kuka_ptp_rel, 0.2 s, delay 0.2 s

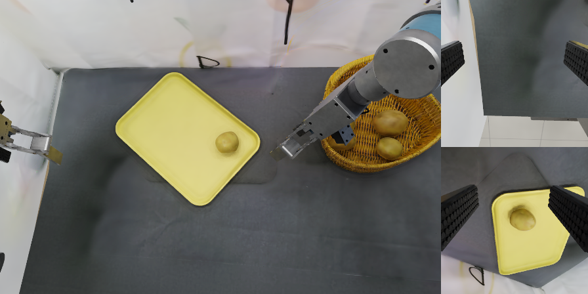R joints 12 94 -39 -65 -39 -45 -6, 482 -53 132, -4 37 -93, -77 58 26, 67. L joints -122 -79 110 -116 -31 141 -38, 407 410 186, -2 2 -100, 3 -100 -2, 91. Camera 262 -3 768, 30 12 -95, 9 -99 -9

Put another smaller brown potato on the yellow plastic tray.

R: PTP_REL {A1 2.42, A2 0.03, A3 -8.29, A4 -2.42, A5 8.59, A6 6.37, A7 -3.94}
R: GRIP(68.8)
